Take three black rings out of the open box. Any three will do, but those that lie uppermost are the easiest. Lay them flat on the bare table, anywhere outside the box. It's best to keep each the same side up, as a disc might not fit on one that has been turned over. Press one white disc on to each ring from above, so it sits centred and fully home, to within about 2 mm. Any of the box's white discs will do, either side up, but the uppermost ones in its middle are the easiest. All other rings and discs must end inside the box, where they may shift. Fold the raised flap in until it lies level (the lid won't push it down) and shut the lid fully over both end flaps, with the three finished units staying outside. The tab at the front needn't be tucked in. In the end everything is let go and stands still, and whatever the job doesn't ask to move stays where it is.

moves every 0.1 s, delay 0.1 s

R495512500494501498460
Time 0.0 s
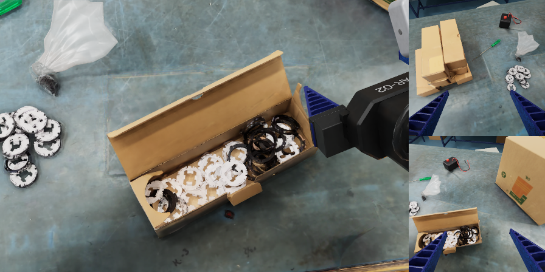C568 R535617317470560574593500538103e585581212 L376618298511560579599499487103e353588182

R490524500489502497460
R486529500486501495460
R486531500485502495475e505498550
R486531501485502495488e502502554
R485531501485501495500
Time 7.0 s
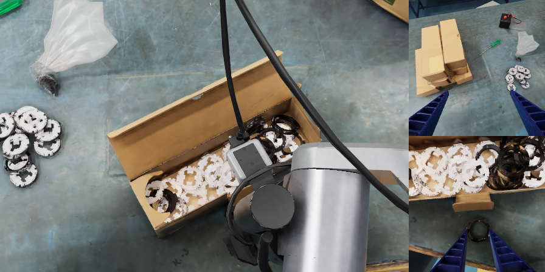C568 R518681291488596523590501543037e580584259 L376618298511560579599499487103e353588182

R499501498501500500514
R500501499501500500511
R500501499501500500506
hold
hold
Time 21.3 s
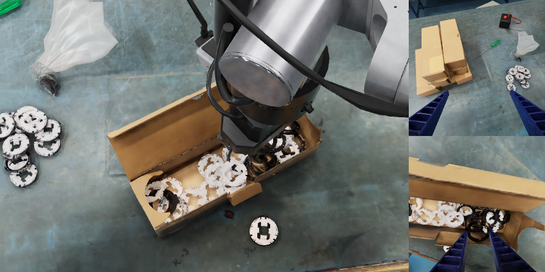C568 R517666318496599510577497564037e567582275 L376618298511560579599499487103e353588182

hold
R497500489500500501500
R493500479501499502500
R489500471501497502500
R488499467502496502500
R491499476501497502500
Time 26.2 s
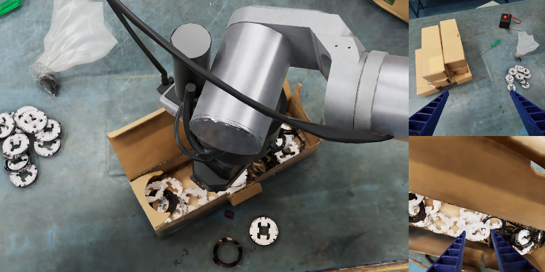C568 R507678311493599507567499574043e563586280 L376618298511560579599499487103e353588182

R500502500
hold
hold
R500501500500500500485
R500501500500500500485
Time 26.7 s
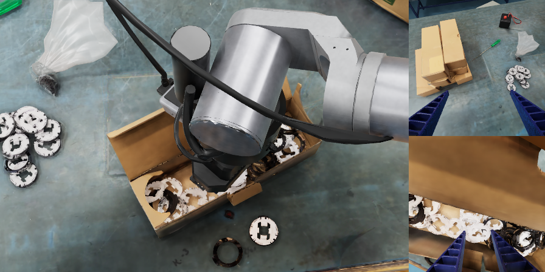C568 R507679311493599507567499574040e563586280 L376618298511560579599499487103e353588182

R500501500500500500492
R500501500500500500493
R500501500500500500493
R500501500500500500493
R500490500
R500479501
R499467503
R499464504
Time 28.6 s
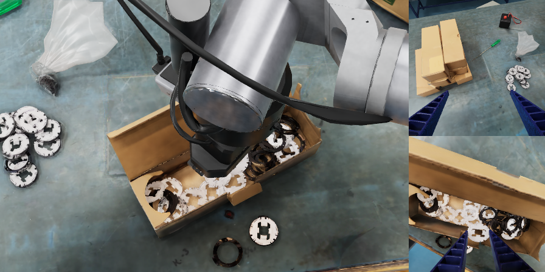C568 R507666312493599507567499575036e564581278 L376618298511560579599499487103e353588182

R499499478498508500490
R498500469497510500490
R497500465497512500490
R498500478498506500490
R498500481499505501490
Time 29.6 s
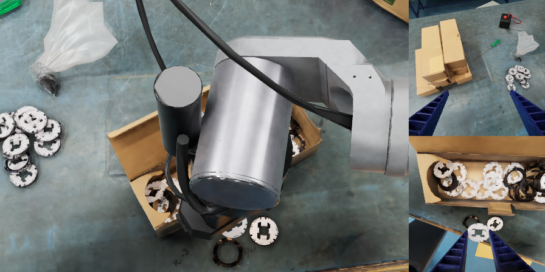C568 R506666290493600503585504552036e567579274 L376618298511560579599499487103e353588182

R499505490499504500490
R500504491499503500490
R500503493499502500490
R500503494
R500503494499502500490
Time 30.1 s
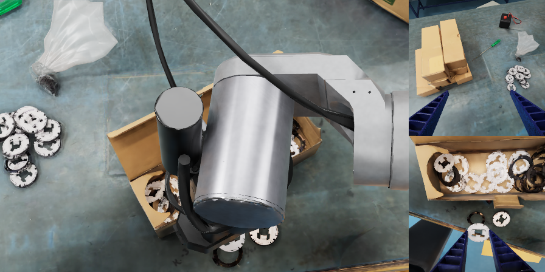C568 R505667286493600502588505548036e568579273 L376618298511560579599499487103e353588182

R500503494
R500503494499502500490
R500503496
R501502498
hold
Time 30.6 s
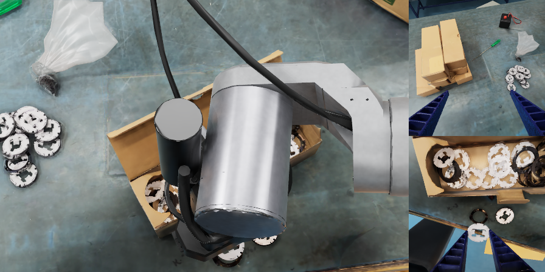C568 R505668284493600501589506546036e568580274 L376618298511560579599499487103e353588182

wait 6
R500512500
R500524500
R500526497
R500523498498500500490
R500515498498500501504
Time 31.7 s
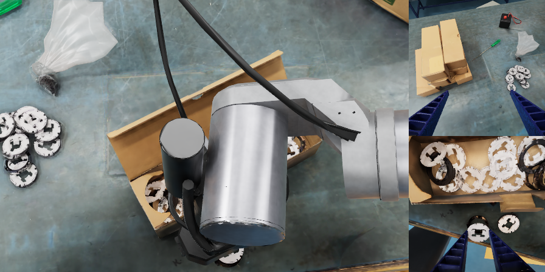C568 R505678284493600500589506545036e567583275 L376618298511560579599499487103e353588182

R500509500499500500490
R500504501500500500493
R500503500500500500493
R500502500500500500508
R500500500500500500508
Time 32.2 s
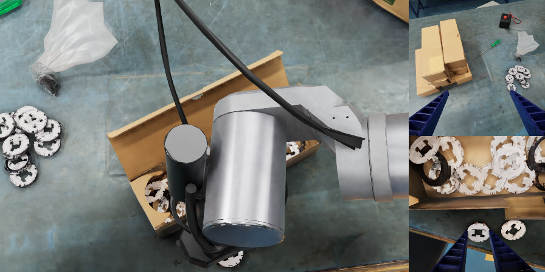C568 R506681284493600500589507545037e567585276 L376618298511560579599499487103e353588182

R499500500500500500506
hold
hold
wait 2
R500493500503500499500
R500486500505500498500
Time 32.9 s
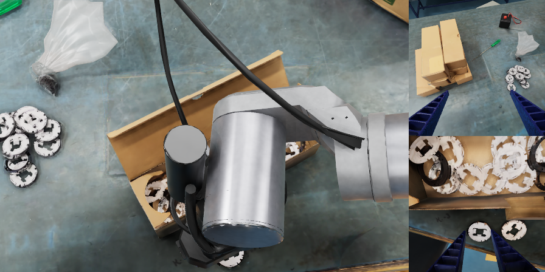C568 R505680284493600501589506545043e567584276 L376618298511560579599499487103e353588182

R500488499506500499483
R501493498507500499483
R501502498504500499491
R500509499
R500510498
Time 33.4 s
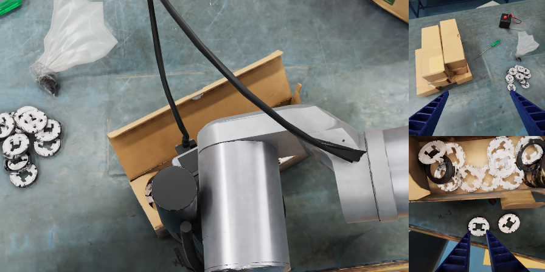C568 R506678284495599509589500545027e566583276 L376618298511560579599499487103e353588182

R500508498
R500505499
R500504499
R500502499
hold
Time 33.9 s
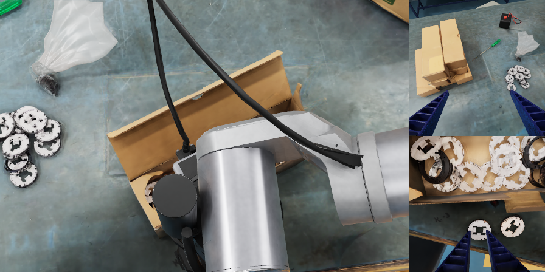C568 R506680284495599509589500545027e566584277 L376618298511560579599499487103e353588182

R499493501500503500500
R499484502501507499500
R497475512503511499500
R496471520503513499500
R496472530504515499489
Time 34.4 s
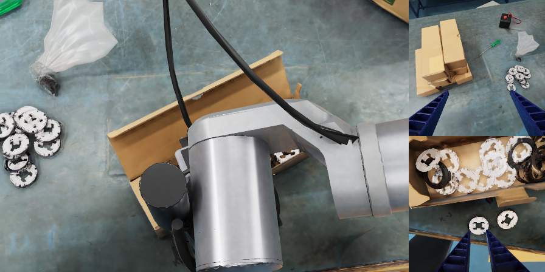C568 R505672287499599511595498531027e564581277 L376618298511560579599499487103e353588182

R495476536504516499489
R495480533503515499493
R495482530502513499500
R497490517501507499500
R499496506
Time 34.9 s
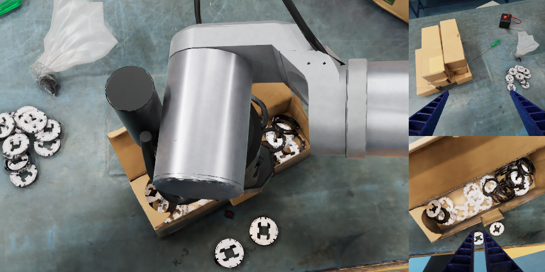C568 R503663301504599515599494509016e560577279 L376618298511560579599499487103e353588182

hold
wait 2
R502502512500502501500
R504504524
R507510531500504500500
R506514532500504500500
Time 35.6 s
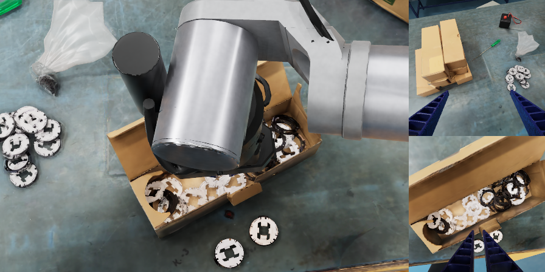C568 R505664309504599515600495506016e559579280 L376618298511560579599499487103e353588182

R505512523500503500500
R503519513
R502529508
R502529502
R501522500
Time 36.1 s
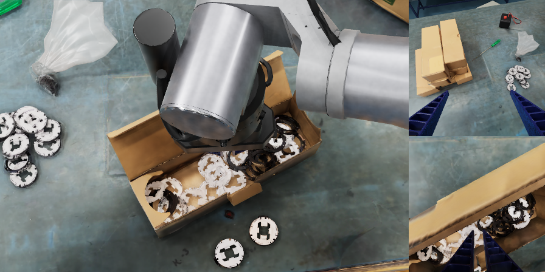C568 R506675316504599516600495504016e558583283 L376618298511560579599499487103e353588182

R500514500
R501508499
R500504500
R500503500
R500502500500500500484
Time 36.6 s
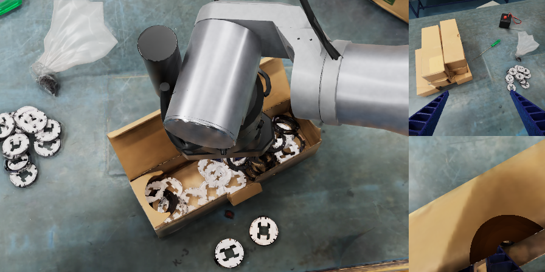C568 R506679316504599515600495504016e557586284 L376618298511560579599499487103e353588182

R500502500500500500484
R500501500500500500496
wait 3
R500498500
R500495501
R495494499
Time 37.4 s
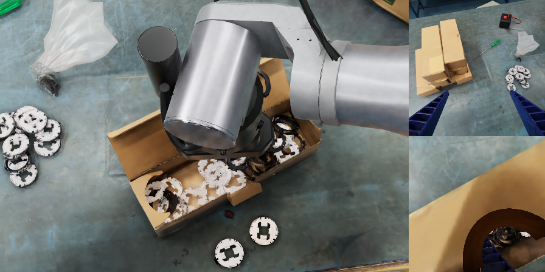C568 R506679316504599515600495504003e557586284 L376618298511560579599499487103e353588182

R490494497
R488493496
R490492496
R494485498
R498479499
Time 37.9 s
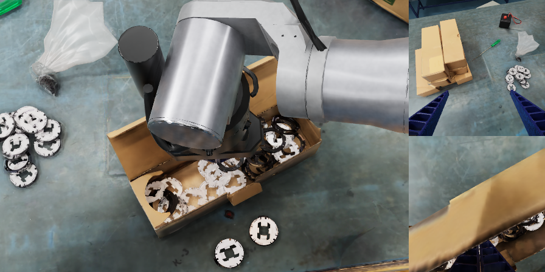C568 R502676315505599515600495503003e555584285 L376618298511560579599499487103e353588182

R501474501
R502473501
R500482502
R499493502
R500498500
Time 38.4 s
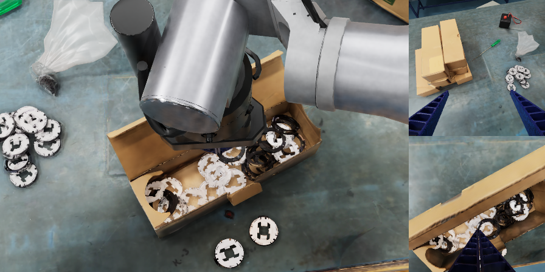C568 R503667315505599515600495504003e556581283 L376618298511560579599499487103e353588182

R500498500
R500498500
R500498500
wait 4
R509500492499500501498
R519500485498499501498
R525502479498499502498
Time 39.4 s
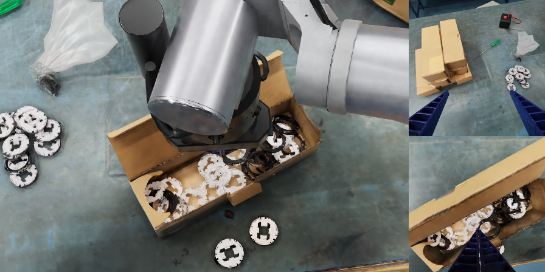C568 R507666312504599514600496504003e560580280 L376618298511560579599499487103e353588182

R526502477498499502498
R522502480498499502498
R521505481498499502498
R524507478498499502498
R525508478498499501498
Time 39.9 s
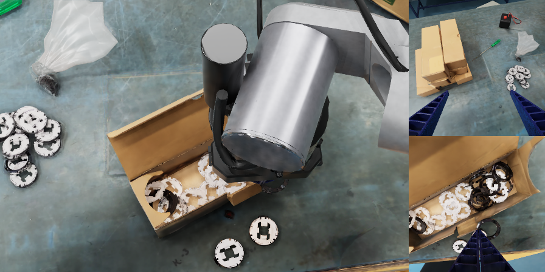C568 R519667302499599512600500506003e572580269 L376618298511560579599499487103e353588182

R519519483
R514529487
R508521490
R503517495
R501519500
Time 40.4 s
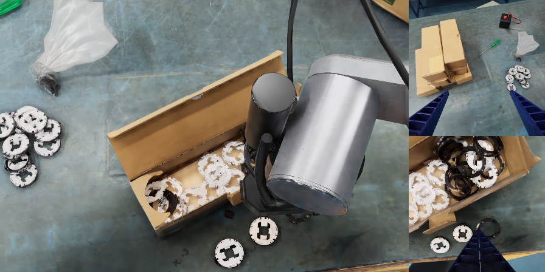C568 R525676297499599511600500507003e577582263 L376618298511560579599499487103e353588182

R501517497
R500510498
R499506499
R500504499
R500503499499500500514
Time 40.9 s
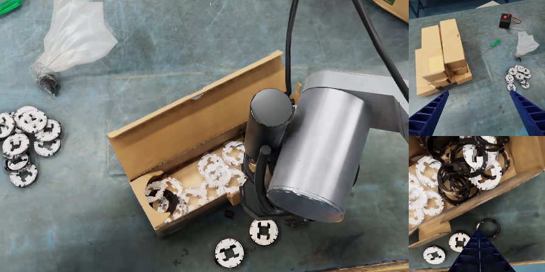C568 R525681297499599511600500507003e577584264 L376618298511560579599499487103e353588182

R500502500499500500513
R500501500500500500509
hold
hold
hold
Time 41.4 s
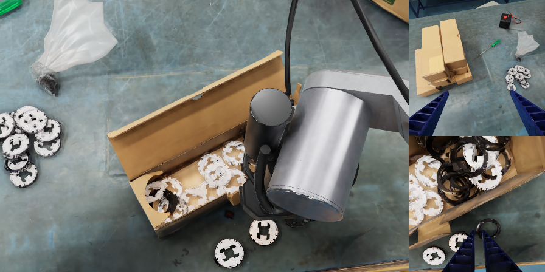C568 R525681297499599510600500507015e577584264 L376618298511560579599499487103e353588182

R500493500500500500529
R499486501500499500529
R494476507500499500516
R489471511
R480470518502499500500
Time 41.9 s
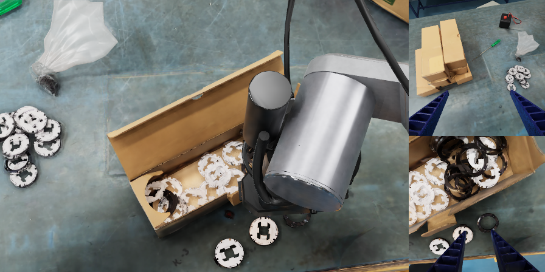C568 R523673298499600509600500507043e575582266 L376618298511560579599499487103e353588182

R474472522
R474476521501498500500
R478480519
R488489510
R496496504
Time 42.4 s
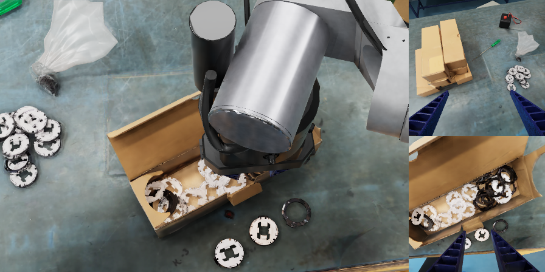C568 R513663306499599510600500510043e567579273 L376618298511560579599499487103e353588182

hold
hold
R490502504501500500500
R480505508503500500500
R475513511504499500500
R476521510503500500500
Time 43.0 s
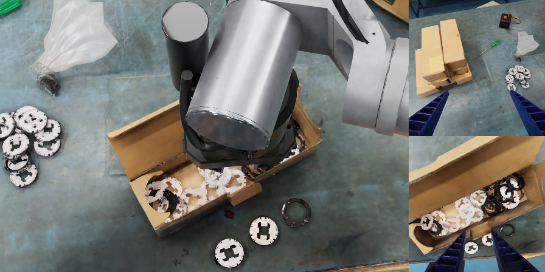C568 R506665309499599514600499510043e564580277 L376618298511560579599499487103e353588182

R486527505
R495528502
R500524500
R500518499
R500511499
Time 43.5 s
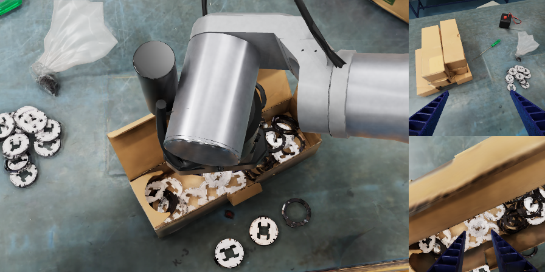C568 R502677311499599515600499509043e559584283 L376618298511560579599499487103e353588182

R500507499
R500504500
R500503500
hold
hold
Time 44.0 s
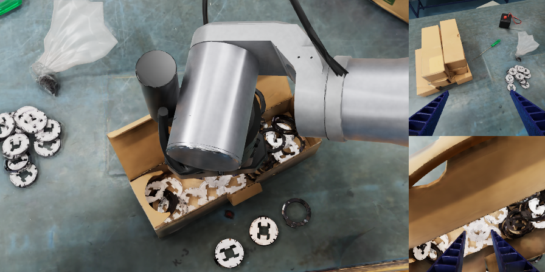C568 R503679311499599515600499509043e559586283 L376618298511560579599499487103e353588182

R499501500500499500486
R499501500500499500486
R500500500500500500491
R500500500500500500493
R500500500500500500493
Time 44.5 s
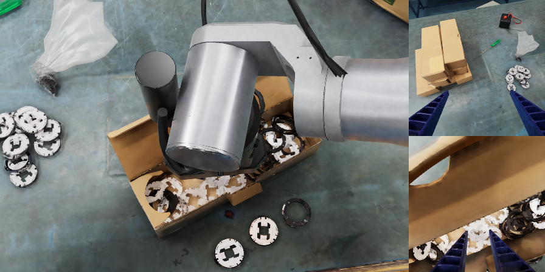C568 R502680311499599515600499510036e559585283 L376618298511560579599499487103e353588182

R500500500500500500493
R500493500
R500487501
R500478502
R500474502
R499473502
R499475502
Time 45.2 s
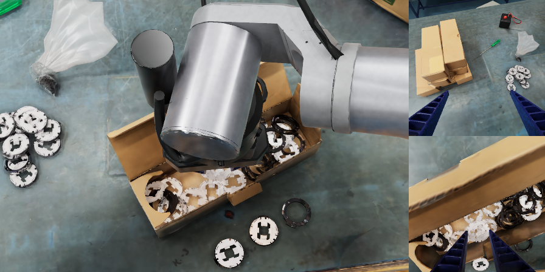C568 R502670311500599514600499510036e559582282 L376618298511560579599499487103e353588182

R499485502
R500494502
R501498500
R501498500
hold
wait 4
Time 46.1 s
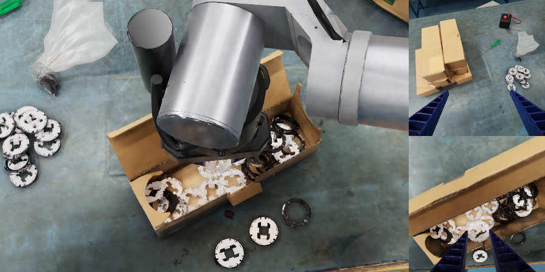C568 R502666311499599515600499510036e562580279 L376618298511560579599499487103e353588182

hold
R510500494501498500490
R520500489502496500490
R527500485502494500490
R530501483501494500490
R522501487501496500490
R520502488501496499490
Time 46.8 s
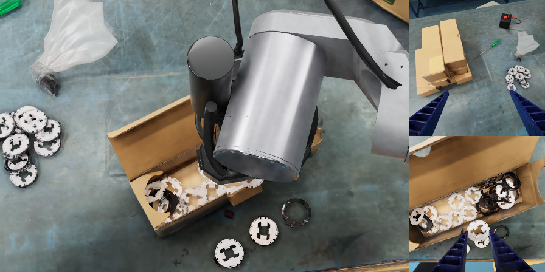C568 R515666305498598518598499518036e571579269 L376618298511560579599499487103e353588182

R523502487501495499490
R523503487501496500490
R516502490501497500490
R512504492500497500490
R510505493
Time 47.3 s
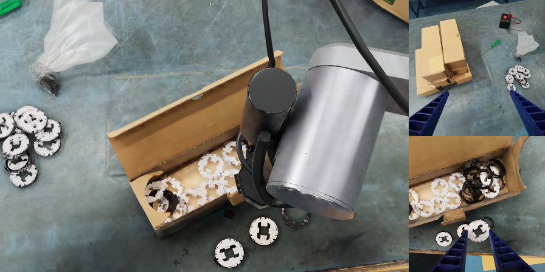C568 R524666300497598520597498525036e578579259 L376618298511560579599499487103e353588182

R509505494500498500490
R507505495
R506504496
R505504496500499499490
R505503497
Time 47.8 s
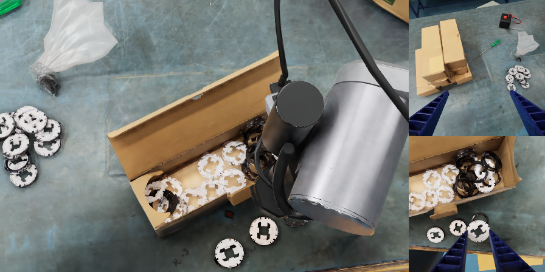C568 R528668298497598520596497527036e581580254 L376618298511560579599499487103e353588182

R505503496500499500490
R504503497
R503503497500499500490
R502502498
R501502498
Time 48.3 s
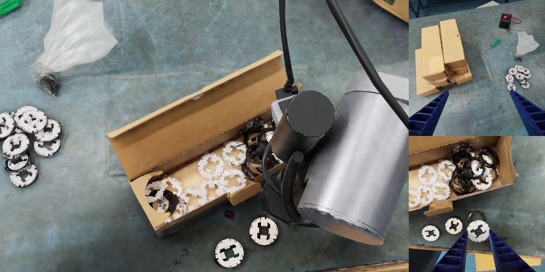C568 R530668297497598521596497528036e582580252 L376618298511560579599499487103e353588182

R500502499
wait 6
R499512500501500501490
R499523500502499502490
R500525497
R500522498500500501490
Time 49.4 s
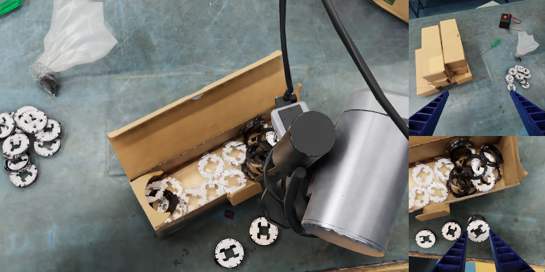C568 R530676297495597523596498529036e582581253 L376618298511560579599499487103e353588182

R500515499
R500509498
R500505499
R500503500
R500501500500500500514
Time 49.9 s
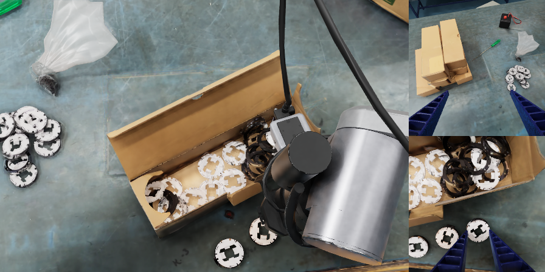C568 R530680297494597523596499529036e582582254 L376618298511560579599499487103e353588182

R500500500500500500508
hold
hold
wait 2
R500494500497500499500
R500487500493500499500
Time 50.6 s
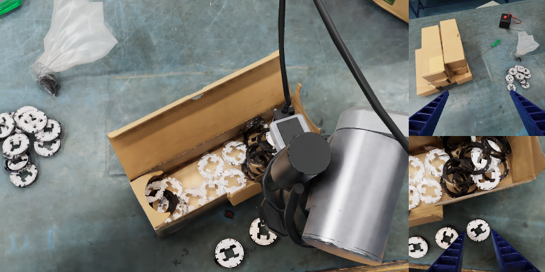C568 R530680296495598520596499529044e581582255 L376618298511560579599499487103e353588182

R499488505493500499482
R500493505494500498483
R500501503497500499491
R499508503
R500510501
